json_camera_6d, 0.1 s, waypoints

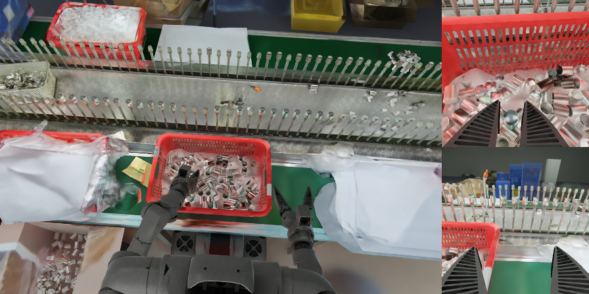R 272 163 1097, 4 -65 76, 100 4 -3, 119. L -131 111 1325, 16 -31 94, 97 22 -9, 37. Camera 1338, 2 -44 -90
{"right": {"position": [0.272, 0.163, 1.097], "rotation": [0.010, -0.763, -0.646, 0.999, 0.036, -0.026], "gripper": 0.119}, "left": {"position": [-0.131, 0.111, 1.325], "rotation": [0.181, -0.924, -0.336, 0.971, 0.222, -0.088], "gripper": 0.037}}

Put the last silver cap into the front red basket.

{"right": {"position": [0.272, 0.163, 1.097], "rotation": [0.010, -0.763, -0.646, 0.999, 0.036, -0.026], "gripper": 0.119}, "left": {"position": [-0.109, 0.076, 1.308], "rotation": [0.182, -0.926, -0.331, 0.971, 0.222, -0.085], "gripper": 0.039}}
